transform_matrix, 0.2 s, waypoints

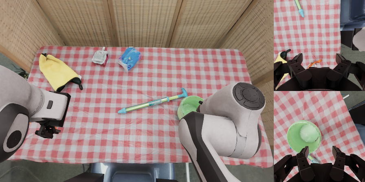R 389 -275 216, 5 -2 -100, -90 44 -5, 60. L 331 248 311, -1 0 -100, -100 2 1, 85. Camera 243 -29 861, 36 2 -93, 7 -100 1
right matrix: -0.435 -0.899 0.048 0.389 -0.900 0.435 -0.016 -0.275 -0.007 -0.050 -0.999 0.216; gripper: 0.060
left matrix: -0.024 -1.000 -0.013 0.331 -1.000 0.024 0.003 0.248 -0.003 0.013 -1.000 0.311; gripper: 0.085

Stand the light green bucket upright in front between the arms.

right matrix: -0.449 -0.893 0.040 0.391 -0.894 0.448 -0.025 -0.277 0.004 -0.047 -0.999 0.209
